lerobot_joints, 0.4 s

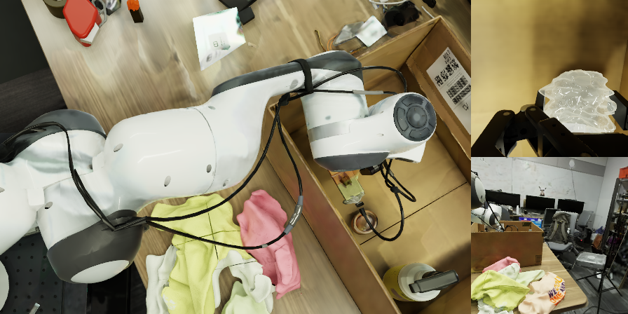R joints 23 68 -9 -53 20 118 -21, 721 287 71, -8 16 -98, -49 85 18, 65. Camera 494 0 1089, 0 25 -97, 100 -1 0
{"j1.pos": 23.4, "j2.pos": 68.2, "j3.pos": -8.9, "j4.pos": -53.4, "j5.pos": 19.7, "j6.pos": 118.5, "j7.pos": -20.5, "grip.pos": 77}

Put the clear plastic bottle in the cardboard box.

{"j1.pos": 23.5, "j2.pos": 67.6, "j3.pos": -9.1, "j4.pos": -54.3, "j5.pos": 19.7, "j6.pos": 118.1, "j7.pos": -20.4, "grip.pos": 30}
